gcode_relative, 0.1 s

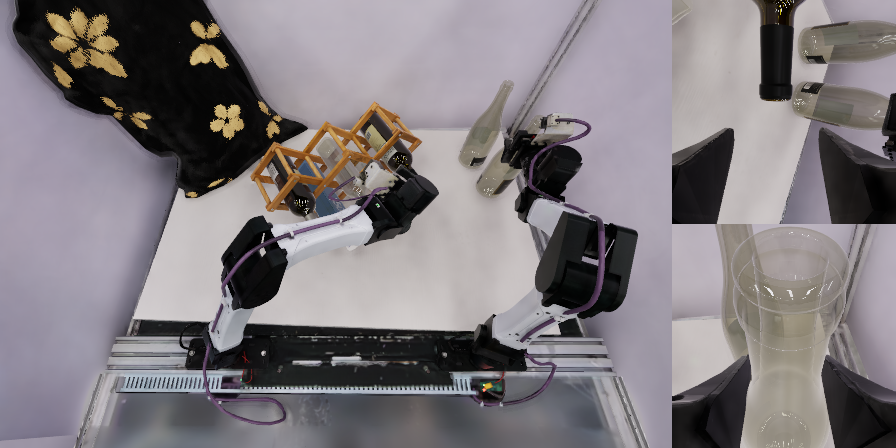R 496 -437 217, 100 -9 -3, -9 -100 -1, 53. L 360 -162 181, 84 -24 -48, 30 -53 79, 59. Camera -111 13 854, 49 3 -87, 1 -100 -3

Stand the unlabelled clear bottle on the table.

T1 G91 G1 X0.0 Y0.0 Z-5.2 A0.0 B0.0 C0.0 S11.8
T2 G91 G1 X14.5 Y-3.3 Z-2.9 A-0.4 B-0.2 C-0.1 S59.5
